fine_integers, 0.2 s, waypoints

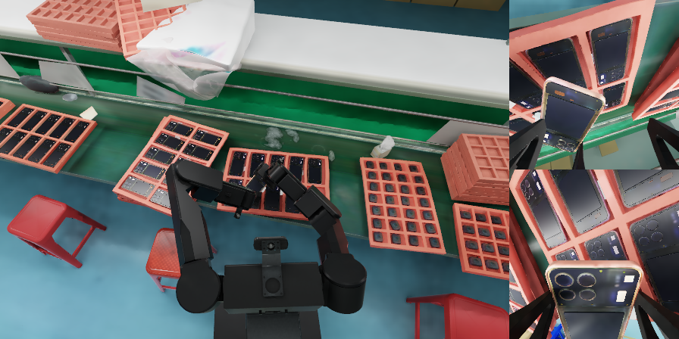R 557 2 137, 32 37 -87, -51 -71 -49, 76. L 462 93 168, 54 10 -84, 27 92 28, 97. Camera -149 40 1312, 54 0 -84, -3 -100 -2
55689,238,13749,-25235,8332,-2619,7610,46161,9295,16829,4638,25440,2732,9749

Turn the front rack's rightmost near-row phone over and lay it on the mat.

56196,-114,14340,-25039,8512,-2735,3591,45071,7736,17361,7128,24745,3702,9937
